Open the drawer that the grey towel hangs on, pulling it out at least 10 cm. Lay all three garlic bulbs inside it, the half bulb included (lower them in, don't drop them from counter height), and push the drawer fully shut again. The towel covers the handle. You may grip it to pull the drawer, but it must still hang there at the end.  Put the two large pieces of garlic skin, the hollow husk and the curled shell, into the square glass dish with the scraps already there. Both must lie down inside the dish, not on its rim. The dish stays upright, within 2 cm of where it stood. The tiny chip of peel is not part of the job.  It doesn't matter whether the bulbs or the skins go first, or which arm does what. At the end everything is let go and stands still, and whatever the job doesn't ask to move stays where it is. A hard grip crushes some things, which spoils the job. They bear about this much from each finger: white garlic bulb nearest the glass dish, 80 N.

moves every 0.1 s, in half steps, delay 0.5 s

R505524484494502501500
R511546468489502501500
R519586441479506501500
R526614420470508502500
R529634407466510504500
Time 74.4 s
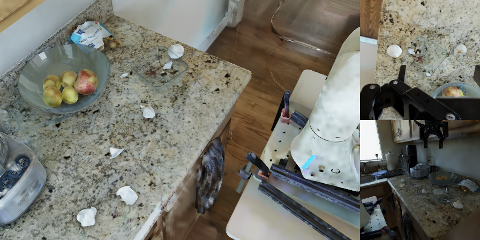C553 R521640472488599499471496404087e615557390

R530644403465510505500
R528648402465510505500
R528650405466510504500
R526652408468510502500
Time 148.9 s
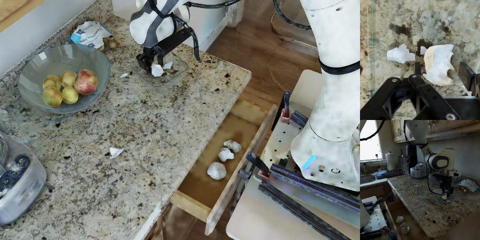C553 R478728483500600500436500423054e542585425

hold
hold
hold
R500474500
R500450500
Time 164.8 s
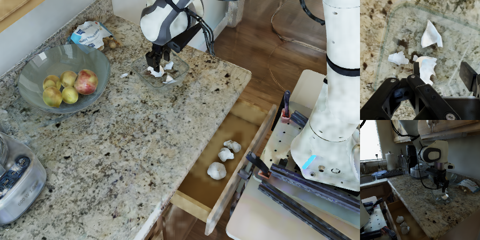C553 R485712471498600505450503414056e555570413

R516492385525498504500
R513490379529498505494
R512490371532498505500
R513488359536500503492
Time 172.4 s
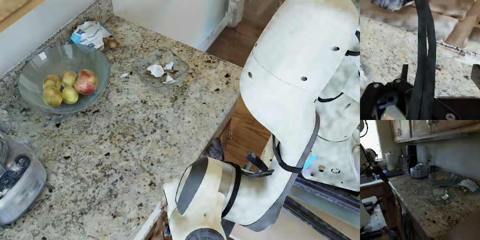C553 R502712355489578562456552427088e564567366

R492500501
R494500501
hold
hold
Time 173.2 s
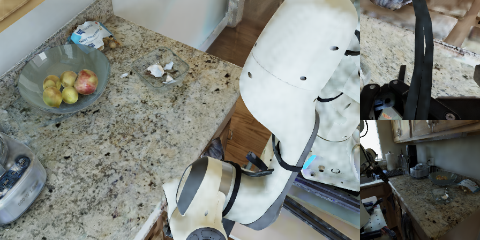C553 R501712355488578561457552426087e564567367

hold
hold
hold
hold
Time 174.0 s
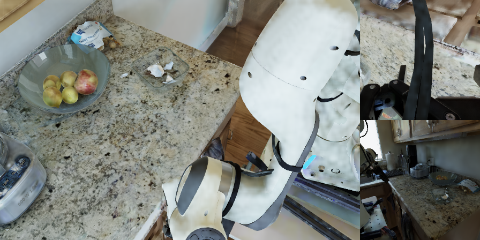C553 R501712355488578561457551426087e564567367

hold
hold
hold
hold
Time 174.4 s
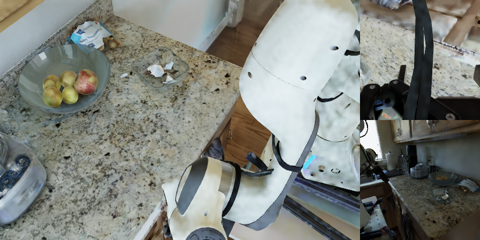C553 R501712355488578561457551426087e564567367

done
